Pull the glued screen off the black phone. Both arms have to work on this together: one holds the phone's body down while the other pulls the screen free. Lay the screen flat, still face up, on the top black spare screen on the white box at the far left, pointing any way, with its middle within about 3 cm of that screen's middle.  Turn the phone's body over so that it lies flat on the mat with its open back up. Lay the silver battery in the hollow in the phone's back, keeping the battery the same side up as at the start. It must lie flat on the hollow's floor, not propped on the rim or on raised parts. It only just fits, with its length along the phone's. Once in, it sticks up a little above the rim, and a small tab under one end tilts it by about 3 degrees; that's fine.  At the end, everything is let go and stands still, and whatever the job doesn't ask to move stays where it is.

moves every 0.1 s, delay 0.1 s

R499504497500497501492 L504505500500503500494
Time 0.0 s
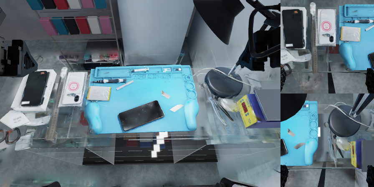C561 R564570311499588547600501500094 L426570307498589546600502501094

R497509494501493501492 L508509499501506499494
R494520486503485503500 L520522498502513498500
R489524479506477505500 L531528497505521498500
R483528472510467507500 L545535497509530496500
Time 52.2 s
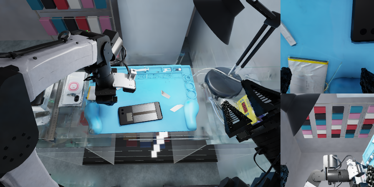C561 R552580298462499592498600500094 L467633326500600503505503400082

L484506515499513500500
L493501511501510500500
L497498510502507499500
L498496508502504499500
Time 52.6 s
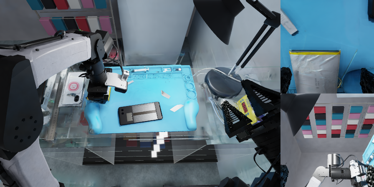C561 R552580298462499592498600500094 L462637329500600500495500400081

L498495508502502499500
L499495508502502499500
L499495508503501499500
L499495508
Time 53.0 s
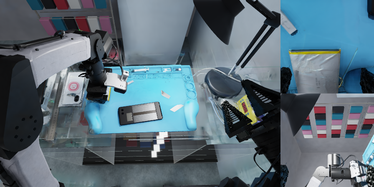C561 R552580298462499592498600500094 L461637329500600500493500400081

L500496507
L501496506
L501498504
hold
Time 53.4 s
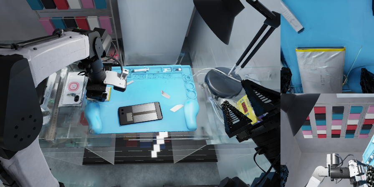C561 R552580298462499592498600500094 L461636331500600501492501400081

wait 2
L499501502
L498503504500498500500
L498507504500497500500
L499511504500497500500
L499511502
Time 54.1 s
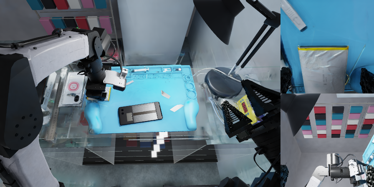C561 R552580298462499592498600500094 L460636332500600502493502400081

L500511501
L499512499
L499513497
L499514495498498500500
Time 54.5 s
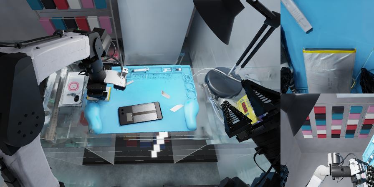C561 R552580298462499592498600500094 L461638333501600504493504400081

L499515493497498501500
L498514493497498501500
L498514493497498501500
L498512493497498501500
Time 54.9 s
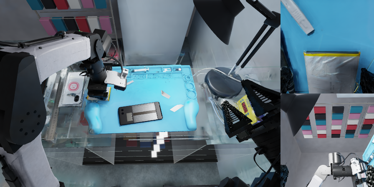C561 R552580298462499592498600500094 L461639334501600504493504400081

L498511492497498501500
L498509492497498501500
L498509492497498501500
L498509492497498501500
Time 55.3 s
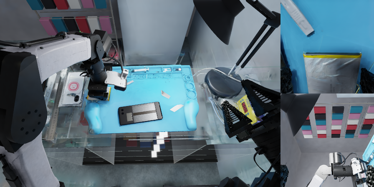C561 R552580298462499592498600500094 L461640334501600504493504400081

L498509492497498501500
L498507493498498500500
L499504496
L500501499
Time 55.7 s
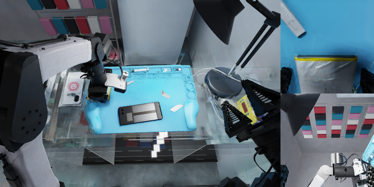C561 R552580298462499592498600500094 L460642332500600502494502400081

L500499501
hold
hold
hold
hold
hold
hold
L501498500
L501498499
L501498500
L501498500
L501498500
L501498500
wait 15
L500499500500500500477
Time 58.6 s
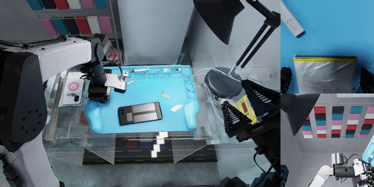C561 R552580298462499592498600500094 L460642332500600502495502400081

L500499500500500501477
L500499500500500501488
L499499499500500501494
L499499500500499500494
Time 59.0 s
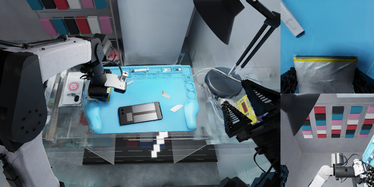C561 R552580298462499592498600500094 L460642332500600501495501400065

L499499501500499500494
L499499501500500500504
hold
L500496501
L501493501
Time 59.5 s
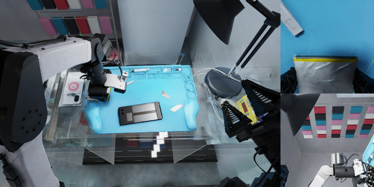C561 R552580298462499592498600500094 L460642332500600501495501400065

L507483498500499501500
L513474495
L528469487501496502500
L543466479501495503500
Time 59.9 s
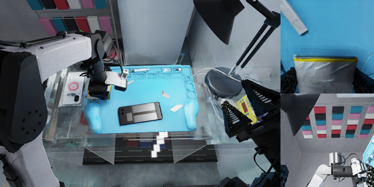C561 R552580298462499592498600500094 L462638332500600501497501400065

L559475470500493505500
L566485467500490506500
L567497465500487507500
L564503466500485508500
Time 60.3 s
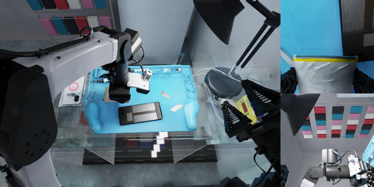C561 R552580298462499592498600500094 L484630323499600502498502400065

L552512474499485508500
L541523479498486508500
L521531486498488508500
L509531491498491507500
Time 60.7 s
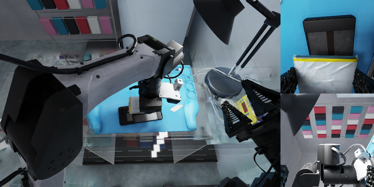C561 R552580298462499592498600500094 L504630313497600502506502400065

L501526499500494506500
L499524502501496505500
L497523504501498504500
L498522504501499504500
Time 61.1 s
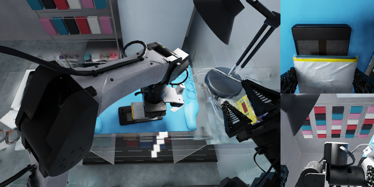C561 R552580298462499592498600500094 L505634311494600500513501401065

L498522503501500503500
L498521503500500503500
L498521503500500503500
L497520502500500504500
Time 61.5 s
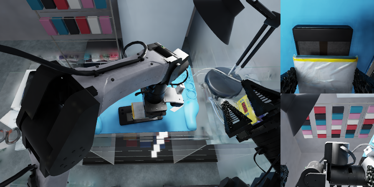C561 R552580298462499592498600500094 L505634311494600500514501401065

L497520502500500503500
L497517502500500503500
L498510502
L500504502
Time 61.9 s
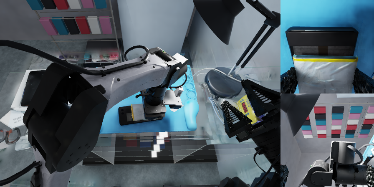C561 R552580298462499592498600500094 L505639311491600499514501401065

hold
hold
hold
hold
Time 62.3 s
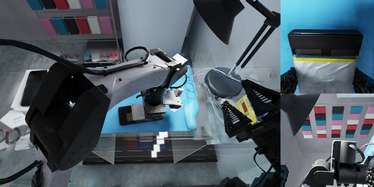C561 R552580298462499592498600500094 L505639312491600501514502401065

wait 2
L500499500
L500500501500499501500
L501501501
L501502501
L501503501
L502504501
L503503501
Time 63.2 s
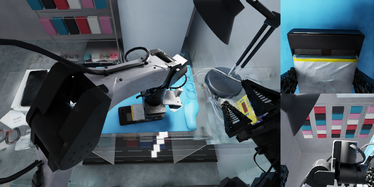C561 R552580298462499592498600500094 L505640312490600500515502401065

L505503501
L507502502
L509501502
L510499503501501498500
